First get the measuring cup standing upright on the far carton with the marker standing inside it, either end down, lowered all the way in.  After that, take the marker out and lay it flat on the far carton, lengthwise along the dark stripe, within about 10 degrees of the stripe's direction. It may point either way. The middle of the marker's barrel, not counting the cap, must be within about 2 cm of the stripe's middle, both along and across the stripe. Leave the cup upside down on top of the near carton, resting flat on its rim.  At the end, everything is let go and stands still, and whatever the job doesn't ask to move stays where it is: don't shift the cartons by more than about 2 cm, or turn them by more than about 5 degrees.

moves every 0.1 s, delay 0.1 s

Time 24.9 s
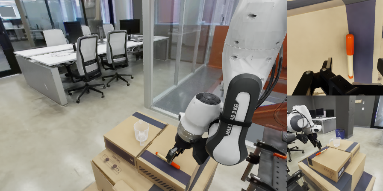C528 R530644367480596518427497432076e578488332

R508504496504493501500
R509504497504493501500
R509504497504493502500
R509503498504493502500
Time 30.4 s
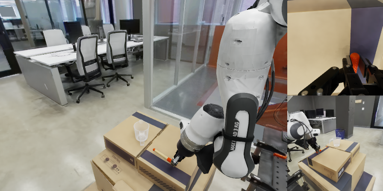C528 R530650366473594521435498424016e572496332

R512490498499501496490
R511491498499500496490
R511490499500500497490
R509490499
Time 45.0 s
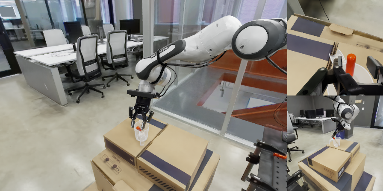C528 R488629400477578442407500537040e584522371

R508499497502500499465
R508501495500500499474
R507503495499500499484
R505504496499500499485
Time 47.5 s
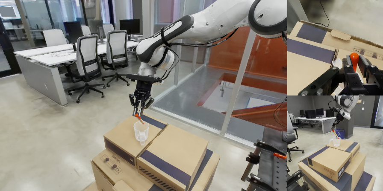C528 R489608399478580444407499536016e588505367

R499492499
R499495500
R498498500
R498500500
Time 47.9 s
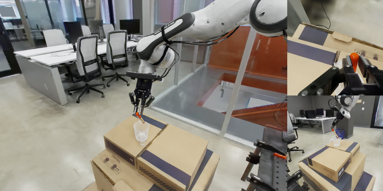C528 R489606399478579443407500536016e589504367

R498501500
R498501501
R498501501
R498501501
R498501501
R498501501
R498501501
R498501501
R498501501
R498501501
R498501501
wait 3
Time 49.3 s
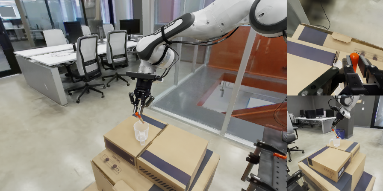C528 R489606399478579443407500537016e589505367

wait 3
R501499500501498500490
R503499501503497501490
R505497503507492502490
R509495504510488503490
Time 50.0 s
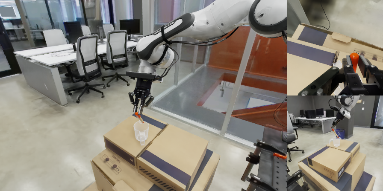C528 R489606399478579443407500536016e589505367

R513495508515484503490
R517495510519481503490
R520501513521479504490
R523506515522479504490
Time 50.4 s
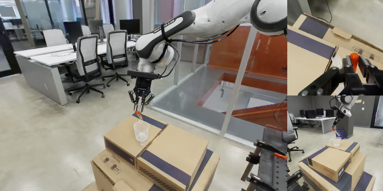C528 R490605401481583448403492523016e589503366

R526513517522478504490
R528517519522478504490
R529520520522478504490
R529522520522477504490
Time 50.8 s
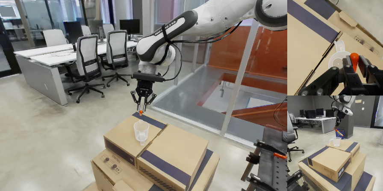C528 R494608406485591460401485502016e589500365

R529524520522477504490
R528525520522477504490
R528528520522477504490
R528529520522477504490
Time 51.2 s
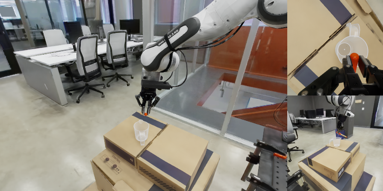C528 R499617414486596474404481481016e590499364

R527530520521476504490
R526530521521476504490
R525530524521476504490
R523532526521476504490
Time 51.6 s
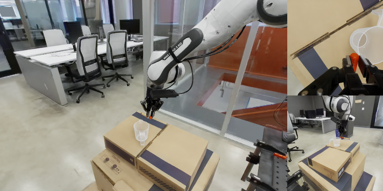C528 R505627421485598490410482459016e590499365

R521533528521476504490
R519533529520476505490
R514523520515481504490
R512521520514482504490
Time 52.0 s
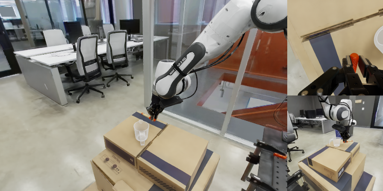C528 R511638429482598504421488440016e590503367

R510518520514482503490
R508515518513483503490
R506516516512484503490
R504514514511486503490
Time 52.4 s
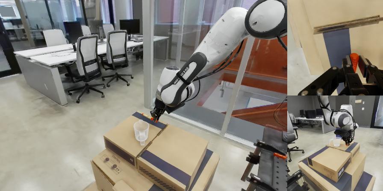C528 R514644436479597512429493430016e591508371

R502512512510487503490
R500509511509489503490
R498505508507491502490
R497504507506492502490
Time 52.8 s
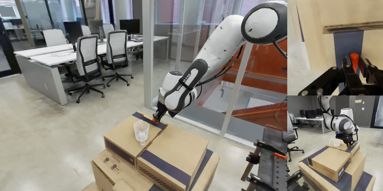C528 R516649439476596516434496425016e591511373

R496503507505492502490
R496504507505493502490
R496505507505493502490
R496505505505493502490
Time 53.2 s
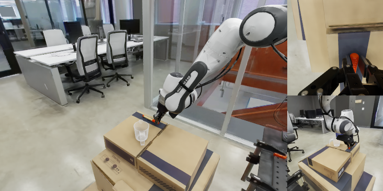C528 R517651441476595517436498423016e591513374

R495504504504494502490
R496504502504494501490
R497504501504494501490
R497504501504494501490
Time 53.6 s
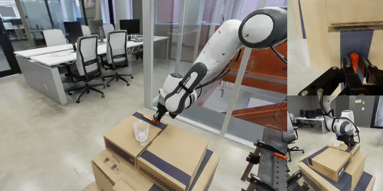C528 R516651442475595518436498423016e591514374

R497504501503495501490
R497504501503495501490
R498504500503496501490
R498503500503496501490
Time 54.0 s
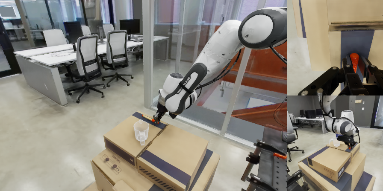C528 R516652442475595518437499422016e591515374

R498503500503496501490
R498503500502496501525
R498504500502496501525
R498503500502497501525
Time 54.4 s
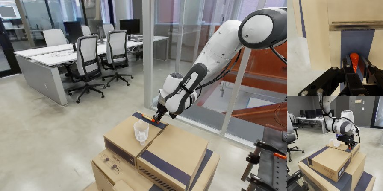C528 R516652442475595519438499422020e591515374

R498501500502497501516
R497498500502497501507
R498497500
R499497500
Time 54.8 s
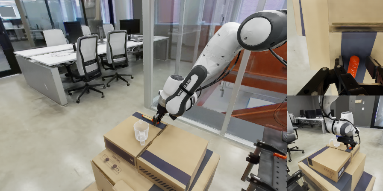C528 R516653442474595520440500420040e591516375

R499497499
R500498499
R500498499
R500498499
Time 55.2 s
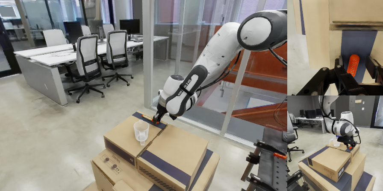C528 R515653442473594520441500420040e591516375

hold
R502494498500500500505
R503490497500500499505
R506481493502498497540
R509473489503496494540
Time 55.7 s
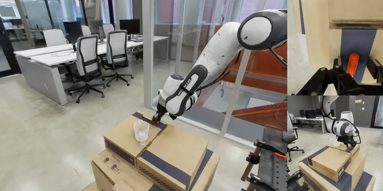C528 R515652442473594520441500419045e591515374

R512468482505492488539
R515465477507490483530
R517464472509489479522
R518464471510489477513
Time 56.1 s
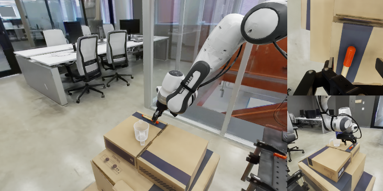C528 R515645440479595524450510414076e588509369

R519464470510489477500
R520465472511489477500
R518469472511490477500
R516473473511490478500
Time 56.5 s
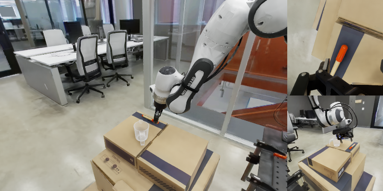C528 R517637433495594533469529410084e581501355

R510479470511490478500
R506484469512490479500
R502488468513490479500
R499490469513490479500
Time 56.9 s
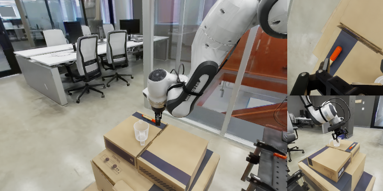C528 R517633424509590543491544411084e575497342

R496492470513490479500
R495494473514489480500
R492494475515489480500
R490494477515488481500
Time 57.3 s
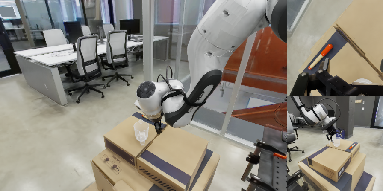C528 R516632412520582554515552416084e570498329

R487493478516488481500
R486493478516488481500
R485493478516488481500
R484493478516487480500
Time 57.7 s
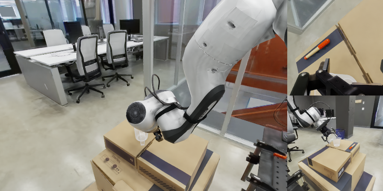C528 R513632403526570567537556426084e567502319

R483492478516486480500
R483492477515486480500
R483492476515486480500
R482492475515486480500
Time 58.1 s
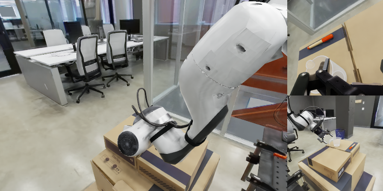C528 R510632394527555579559555441084e564508309

R482493475515486480500
R482494475515486480500
R482496480515486480500
R482499484514486480500
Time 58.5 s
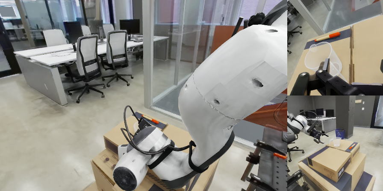C528 R506632386524540589578546458084e562515301

R482503492514486480500
R482506499514486480500
R482509503515486481500
R482510505515485481500
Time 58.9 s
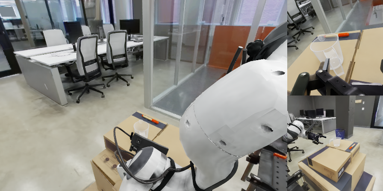C528 R502635383516525595592532476084e561524295

R484505503512490487500
R484503502512490488500
R483499502511491489500
R483498501511491489500
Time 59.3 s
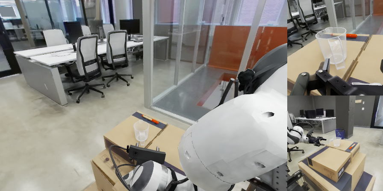C528 R500640384507515599598518490084e561534294

R486496501509493493500
R487496500508494494500
R487495500508494494500
R487495500509493493500
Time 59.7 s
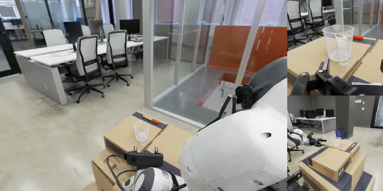C528 R498642385501509600600508498084e561539293

R489494500508494495500
R490494500508495496500
R490494499507496497500
R490492498506497498500
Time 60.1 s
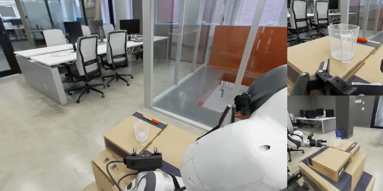C528 R497644385496506600600501504084e561542292

R490491498505498500500
R491489498505499501500
R492489498505499501500
R493489498504499501500
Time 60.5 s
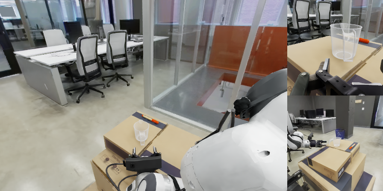C528 R496644385495504600600499506084e561543292

R493489498504499502500
R494491498503499501500
R496494499
R499498500
